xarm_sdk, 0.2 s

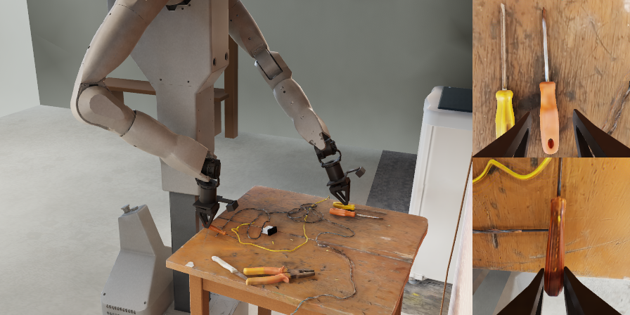R 166 -226 45, -4 1 -100, -5 -100 -1, 19. L 599 77 64, 43 -8 -90, -4 -100 7, 42. Base. Camera 778 -1748 886, -30 89 -34, 95 32 0
right.set_servo_cartesian([165.9, -226.0, 44.6, -179.5, 2.5, -3.0])
right.set_gripper_position(179)
left.set_servo_cartesian([599.2, 76.5, 63.7, 175.8, -25.5, -0.6])
left.set_gripper_position(398)
base.move(0.0, 0.0, 0.0)

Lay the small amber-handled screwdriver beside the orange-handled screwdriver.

right.set_servo_cartesian([152.6, -226.4, 57.4, -179.6, 7.1, -3.3])
right.set_gripper_position(0)
left.set_servo_cartesian([598.4, 79.3, 67.8, 175.8, -25.6, -0.7])
left.set_gripper_position(407)
